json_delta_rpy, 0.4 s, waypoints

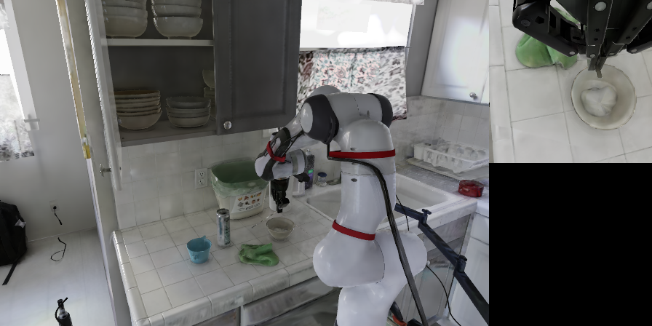R 574 -182 361, 11 -11 -99, 97 -19 13, 4. Camera -382 548 995, 81 -48 -34, -51 -86 0

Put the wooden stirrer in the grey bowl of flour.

{"arm": {"position": {"x": 13.2, "y": -62.4, "z": -3.8}, "rotation": {"roll": 0.4, "pitch": -1.4, "yaw": 1.8}, "grip": 0.00}}
